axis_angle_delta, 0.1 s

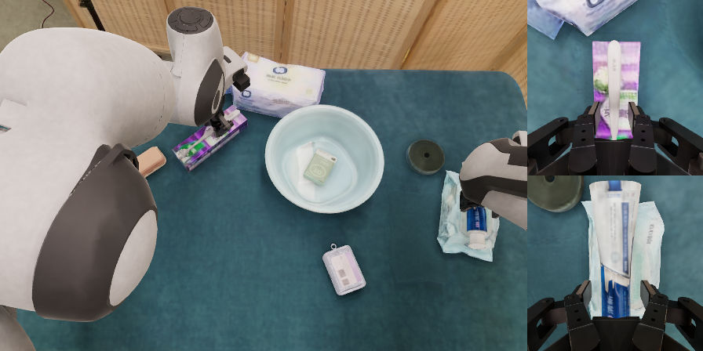R 387 -461 90, 1 0 -100, -17 -99 0, 56. L 568 115 66, 1 0 -100, -71 -70 -1, 33. Camera 130 -8 848, 38 0 -93, 4 -100 2

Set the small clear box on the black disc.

right position: -0.1 0.2 3.0; rotation: -0.02 0.99 0.15 0.5; gripper: 5.9
left position: -0.2 0.3 2.1; rotation: 0.69 0.37 -0.63 0.1; gripper: 3.3
